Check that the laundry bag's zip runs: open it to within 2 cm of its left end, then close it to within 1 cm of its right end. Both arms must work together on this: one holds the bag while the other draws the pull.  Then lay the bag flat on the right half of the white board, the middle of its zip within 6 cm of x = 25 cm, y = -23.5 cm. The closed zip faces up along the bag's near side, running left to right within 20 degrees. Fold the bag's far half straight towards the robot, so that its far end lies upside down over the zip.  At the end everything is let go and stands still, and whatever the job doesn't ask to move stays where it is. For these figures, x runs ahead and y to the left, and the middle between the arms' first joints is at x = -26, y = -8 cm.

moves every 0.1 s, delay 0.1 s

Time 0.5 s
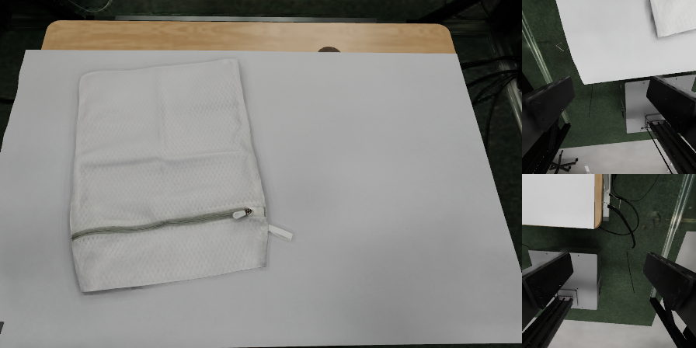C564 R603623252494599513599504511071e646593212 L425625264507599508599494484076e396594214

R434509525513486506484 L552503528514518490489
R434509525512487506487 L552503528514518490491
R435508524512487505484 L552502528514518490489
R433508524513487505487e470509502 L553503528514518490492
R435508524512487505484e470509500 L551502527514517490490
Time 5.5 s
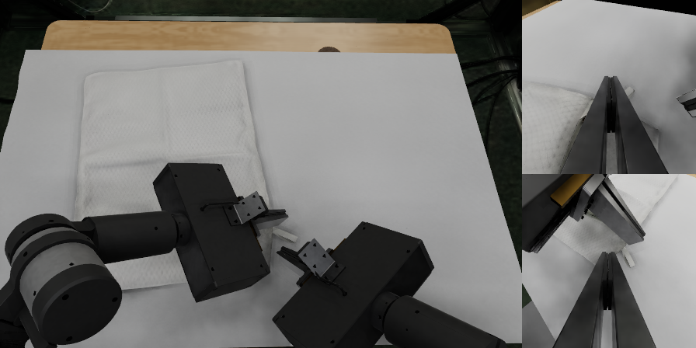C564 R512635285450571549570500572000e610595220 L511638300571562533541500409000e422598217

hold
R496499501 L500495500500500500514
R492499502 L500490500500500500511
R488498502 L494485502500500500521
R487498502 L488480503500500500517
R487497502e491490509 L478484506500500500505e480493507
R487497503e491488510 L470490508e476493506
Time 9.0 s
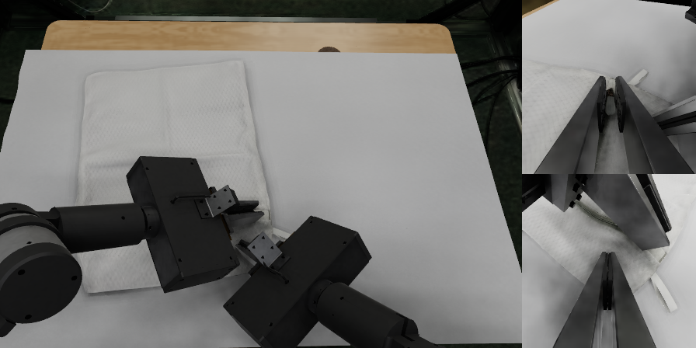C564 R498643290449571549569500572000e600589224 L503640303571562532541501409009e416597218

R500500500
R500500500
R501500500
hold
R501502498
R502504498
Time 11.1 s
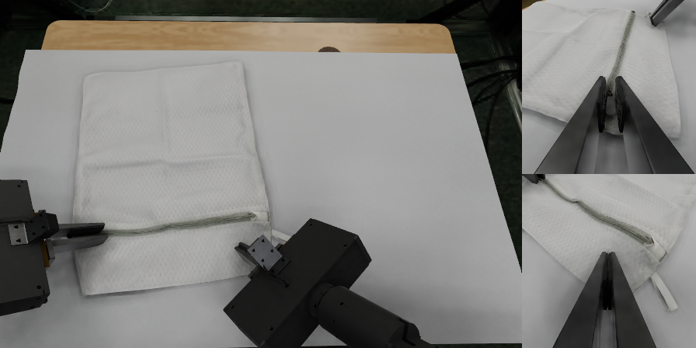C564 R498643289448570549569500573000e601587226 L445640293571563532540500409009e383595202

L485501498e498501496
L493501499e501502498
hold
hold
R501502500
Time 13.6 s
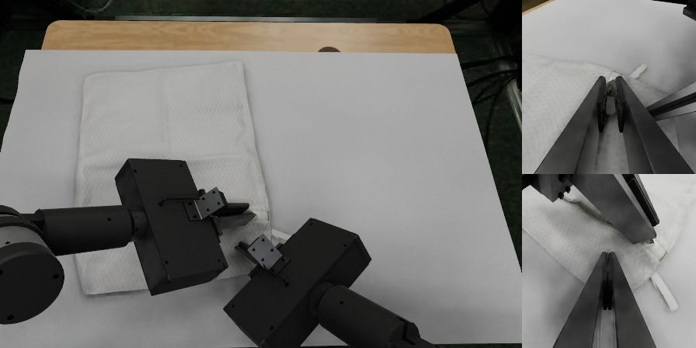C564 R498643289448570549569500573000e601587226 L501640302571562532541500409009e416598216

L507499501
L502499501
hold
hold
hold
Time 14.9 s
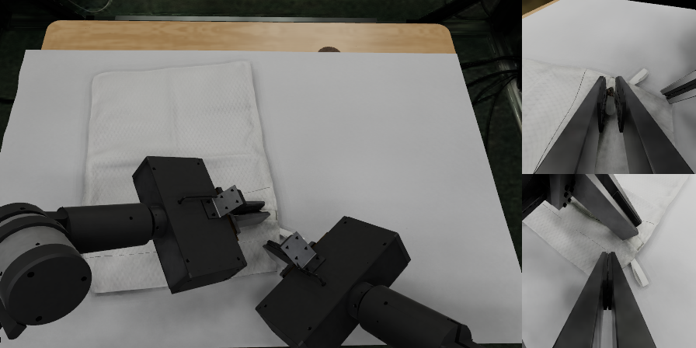C564 R514635290451570553573500568009e615588226 L507639301571563532541500409009e421597217

R568484501503513502500 L539499482501504500492e515499501
R568484501503514502500 L546500480501504500492e517497503
R566485501504513501505 L547500479500504500492
R566486502503513501505 L549499478500505500492
R555489509503513502500e524508478 L549499478500505500492
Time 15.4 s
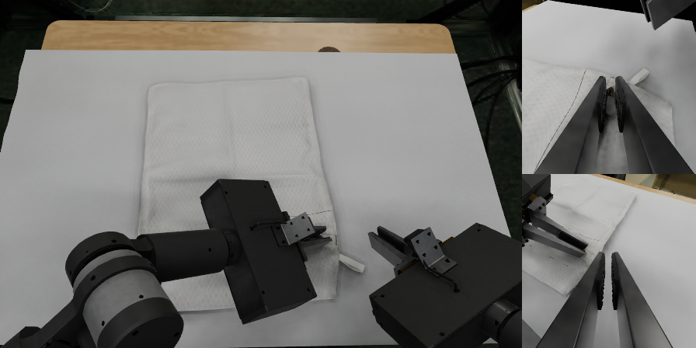C564 R549627291464565567588499548007e636592217 L531639291574562527534500406009e431596218

R543493515503513501500e512508483 L548499478500504499492e523489506
R528497517502511501505 L541499482501503500492e517488507
R516499517502508501505 L534499485501503500492
R510500521502508501505 L523499490
R506502523501508500500 L514499494500502500492
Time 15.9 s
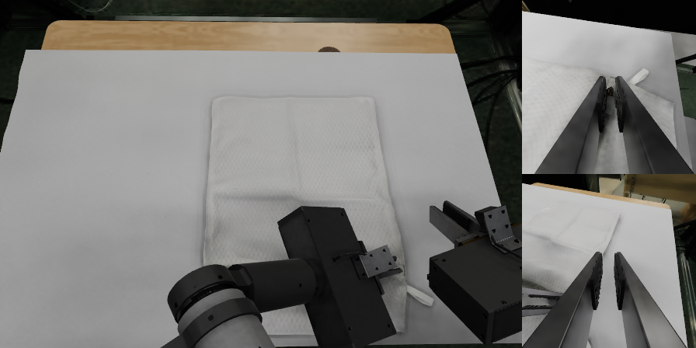C564 R563625300476562575595500530014e640594213 L552639282575562522529500404008e442592219

R502503526502508500506 L507499497501501500527
R498503528502507501505 L502499499501500500527
R494505531502507500505 L498494500500500500512e493496507
R492505533502508500500 L495489500e490495508
R490505533502508500505 L484481500501501500510
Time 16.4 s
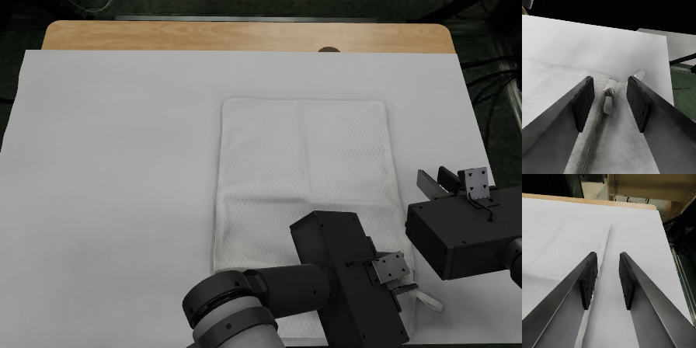C564 R562628316488559580599499515023e628593219 L552636281575562522528500404034e440592220

R490505534502508500500 L474477498500501500510
R490505534502507501506 L456482496500500501513
R490505533502507501505 L443488494500500501511
R492504526501505500500 L438491493500500501514
R493501517501503500500 L439491493500500500511e454514484
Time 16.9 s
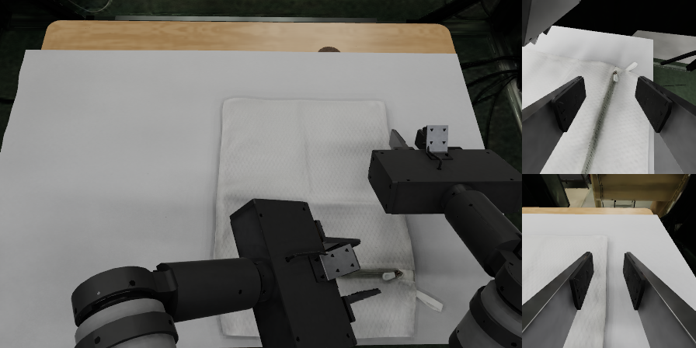C564 R558632332498557582600500502031e613590225 L532626279576562522528501404059e424595220

R496500508 L447492493500500500513e463511484
R498499502 L454494493500499501510
L469495496500500501513
L480498498500500500511
L491498499
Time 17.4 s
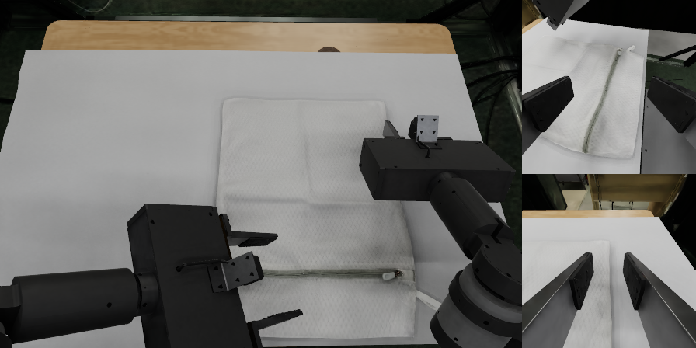C564 R557632335500557582600500500031e608588227 L509622276575562522528500404085e406598214

hold
hold
hold
R499504502
R499508505
R498514509
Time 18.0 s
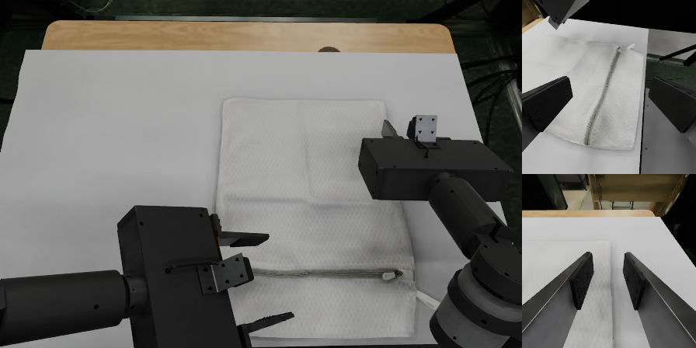C564 R557634336500557582600500500031e607588227 L508622276575562523528501404085e404598214

R497519512
R497517508
R498512505
R498510503
R499509502
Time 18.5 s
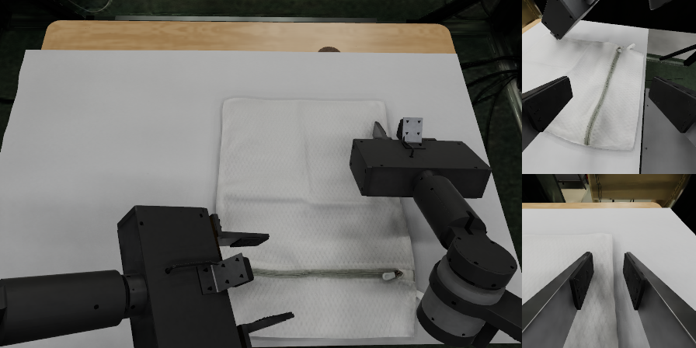C564 R556641340500556583600500500031e601587226 L508622276575562523528501404085e404598214

R500505501500500499469
R500501500500500499469
R499500500500500500492
R500500500500500500495
R500500500500500500495
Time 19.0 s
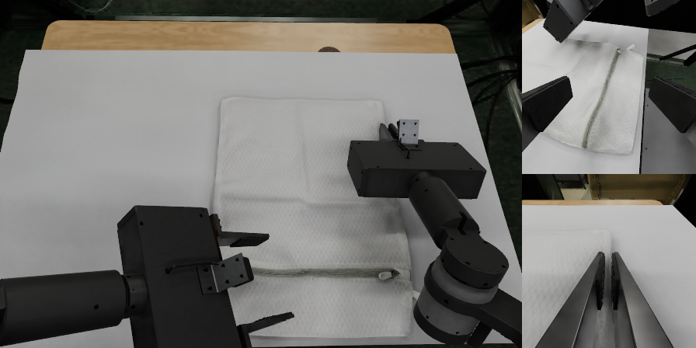C564 R556643340500556583600500500006e601587226 L508622276575562523528501404085e404598214

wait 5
R505498501
R510495502
R524496506
R535498510
R545499513
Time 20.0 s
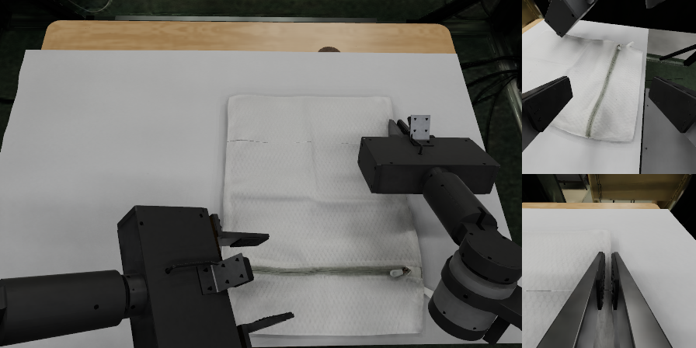C564 R562641342499556583600500501005e606587227 L508622276575562523528501404085e404598214

R550500513
R545501512
R542501511
R529501507
R518502504
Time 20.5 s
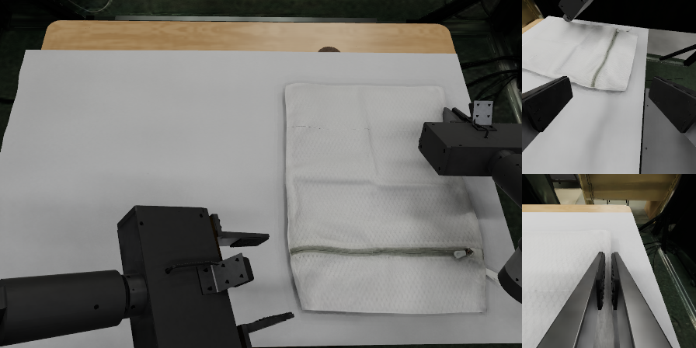C564 R587642349501556583600499499005e619587228 L508622276575562523528501404085e404598214

R507501502
hold
hold
hold
R500493500501500500496
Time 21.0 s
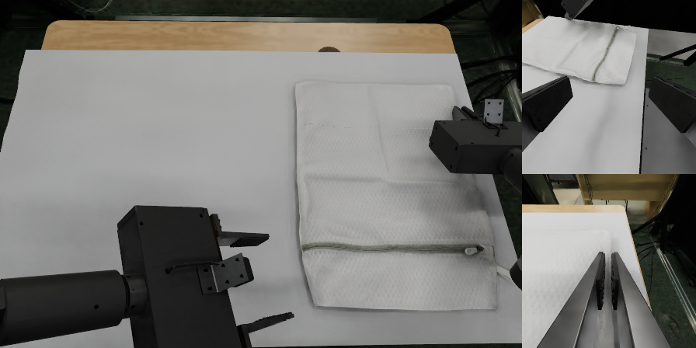C564 R588642349500556583600499500005e622587227 L508622276575562523528501404085e404598214

R500486499503500500496
R500474493506500500496
R501464488508500500496
R503463480509500500496
R501464474509500500496
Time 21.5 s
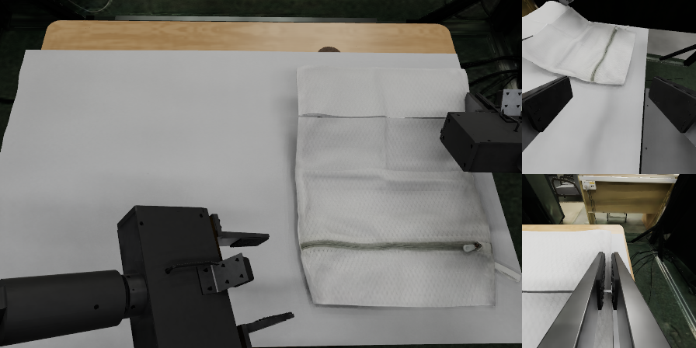C564 R587626345499546589600500501005e630589223 L508622276575562523528501404085e404598214

R502471467509501500496
R502476463510500500496
R502488459510500500496
R502498457510501500496
R501510456510500499496
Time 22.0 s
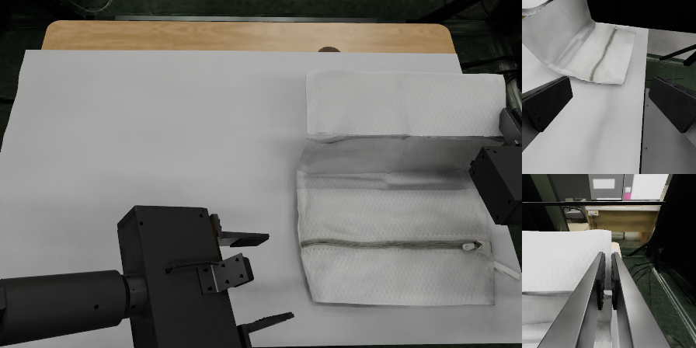C564 R588615325500528596600501500005e641596209 L508622276575562523528501404085e404598214

R501518459509500499496
R501527465509500499496
R500532471509500499496
R499524481506499499496
R500517489504500499496
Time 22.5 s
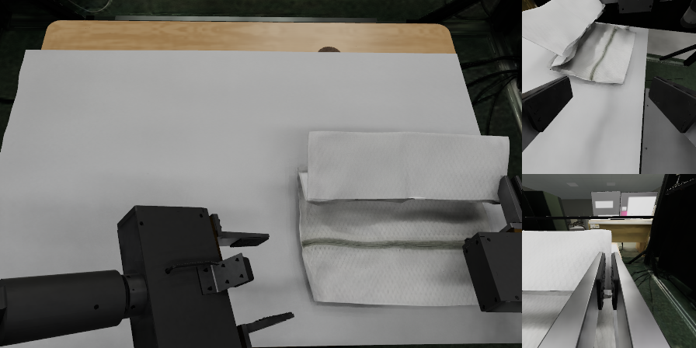C564 R588629307499514599600501501005e644603196 L508622276575562523528501404085e404598214

R500508495502500500518
R499501498501500500518
R500500500500500500507
hold
hold
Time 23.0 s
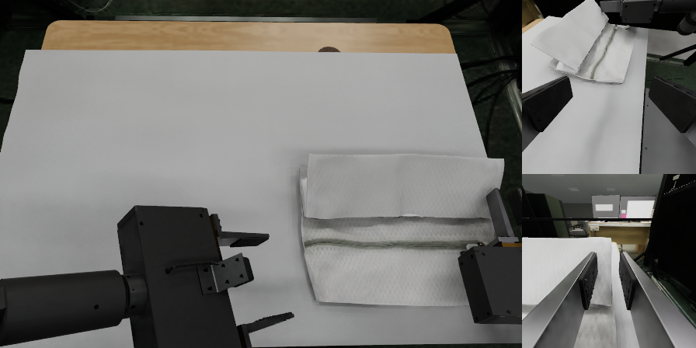C564 R589629307500510599600501500022e644603194 L508622276575562523528501404085e404598214

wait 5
R500495497498500500500
R500489494496500499500
R512488496490499500500
R524489497485499500500
R521499509487489499492
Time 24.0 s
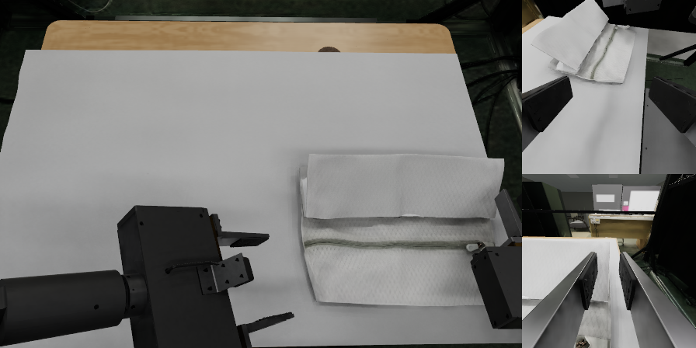C564 R594626305499525597600499501022e650600193 L508622276575562523528501404085e404598214

R516509522490479499492
R511514529493474498492
R503516532495470498494
R500516532496469498495
R500517531495469498500
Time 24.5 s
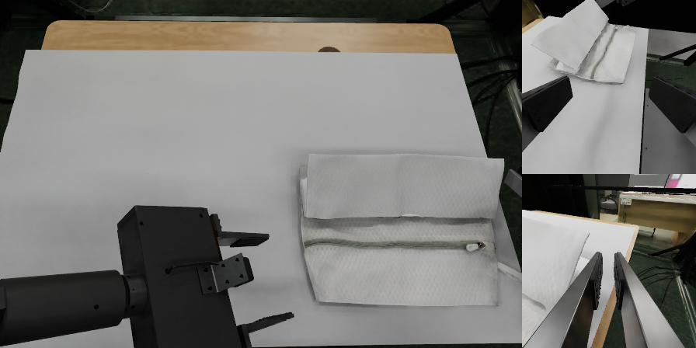C564 R597633319456538581587498548007e660589200 L508622276575562523528501404085e404598214

R493515524496473499494
R489507520498478501495
R480502512499485501500
R471498505500490501500
R474500502500493501500
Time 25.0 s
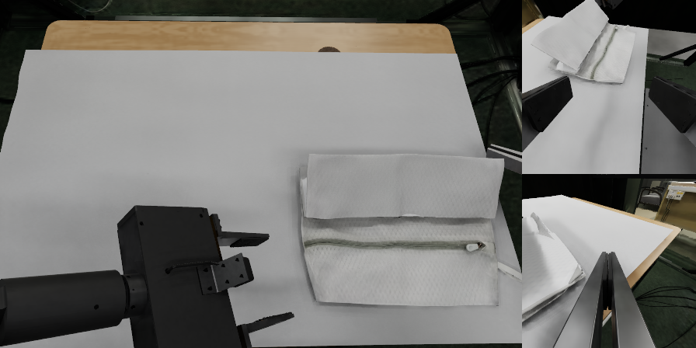C564 R590638328431542559565500576000e648588215 L508622276575562523528501404085e404598214

R475498499501494501500
R485495490501496501500
R495491481
R502489478
R506488478
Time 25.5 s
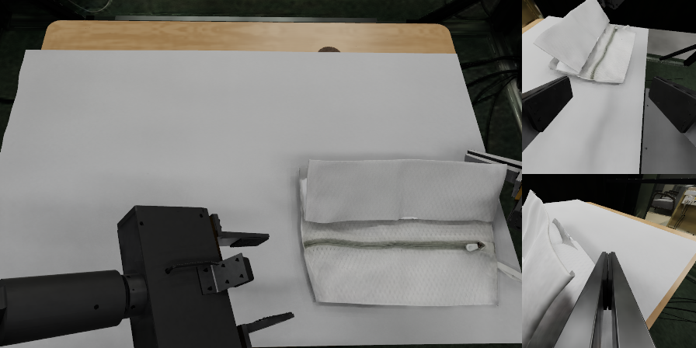C564 R583634322427540555560500580000e649588214 L508622276575562523528501404085e404598214

R503487476
R502487476
R502491475
R501494473
R501498472
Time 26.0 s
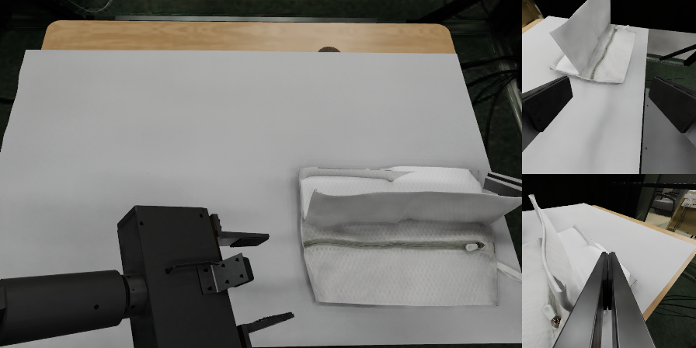C564 R583628308427540555560500580000e661586203 L508622276575562523528501404085e404598214

R501499472
R501500478
R500499483
R501500492
hold
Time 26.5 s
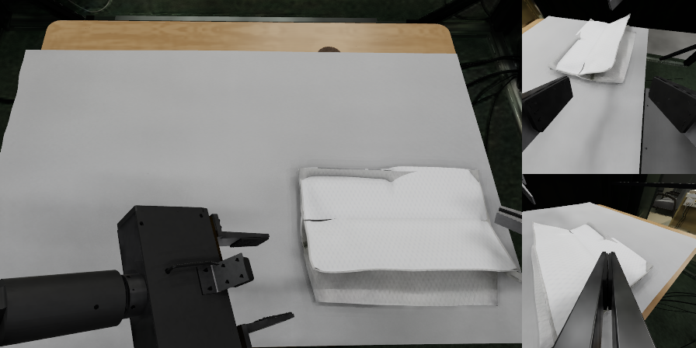C564 R584628298427540555560500580000e667585194 L508622276575562523528501404085e404598214

hold
hold
hold
hold
R505497499500500500514
R509493498500500500511
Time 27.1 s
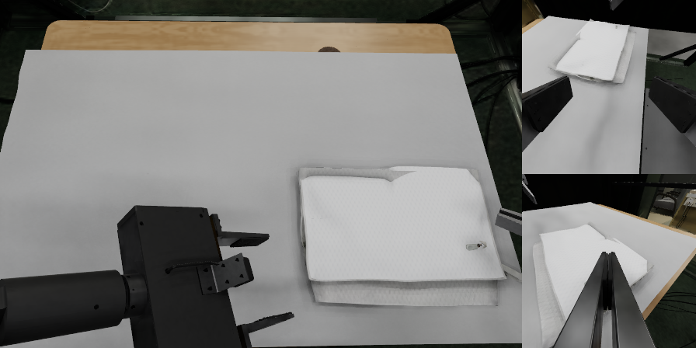C564 R585627298427540555560499580009e669584193 L508622276575562523528501404085e404598214

R520486497500500500535
R530480495499500500531
R533478494499500499540
R534477494500500499532
R525483496500500500522
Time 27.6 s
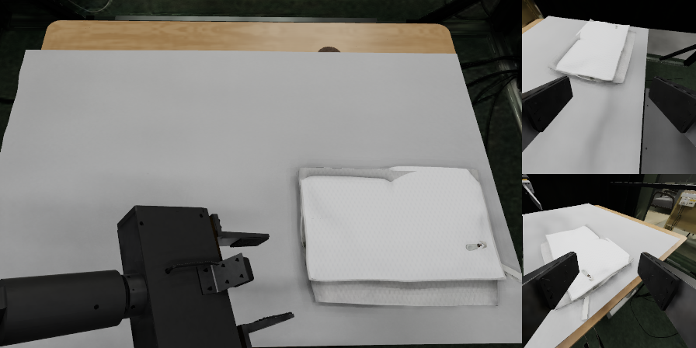C564 R600618295428542555561500580075e674578189 L508622276575562523528501404085e404598214

R515490498500500500512
R506496499
hold
hold
hold
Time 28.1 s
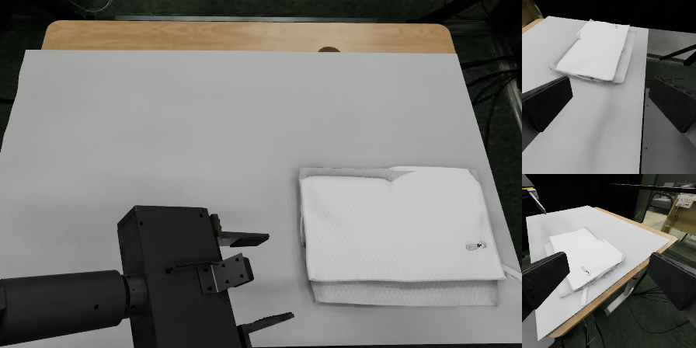C564 R603615295427542555560501580086e677575187 L508622276575562523528501404085e404598214

hold
hold
hold
hold
hold
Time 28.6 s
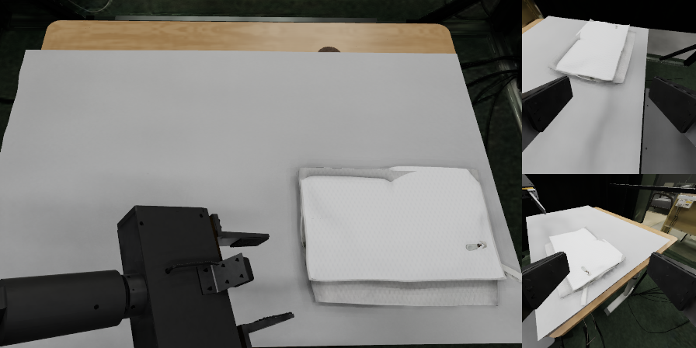C564 R603615295427542555560501580086e677575187 L508622276575562523528501404085e404598214

hold
hold
hold
hold
hold
